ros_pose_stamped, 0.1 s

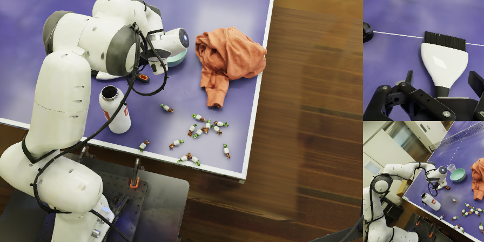R 611 66 118, 5 76 -65, 99 2 10, 88. Camera -186 -357 1148, 49 11 -87, 22 -98 0
pose: {position: {x: 0.6109, y: 0.0664, z: 0.1185}, orientation: {x: -0.619, y: -0.664, z: -0.324, w: 0.266}}
gripper: {position: 0.0880}

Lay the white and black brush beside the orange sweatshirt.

pose: {position: {x: 0.6367, y: 0.0432, z: 0.0677}, orientation: {x: -0.664, y: -0.591, z: -0.347, w: 0.300}}
